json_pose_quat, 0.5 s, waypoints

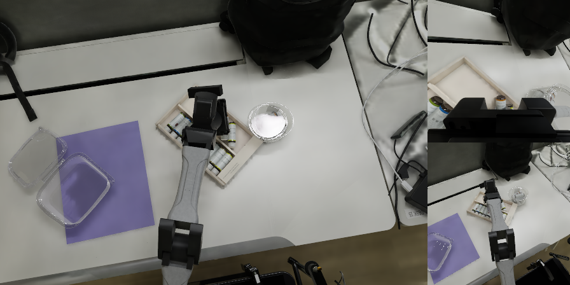R 602 -254 30, 53 -40 -75, -23 -92 33, 20. Camera 251 -164 1089, 27 -5 -96, -18 -98 0
{"arm": {"position": [0.602, -0.254, 0.030], "rotation": [0.195, 0.933, -0.063, 0.298], "gripper": 0.020}}

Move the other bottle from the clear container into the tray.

{"arm": {"position": [0.609, -0.252, 0.036], "rotation": [0.195, 0.928, -0.062, 0.311], "gripper": 0.032}}
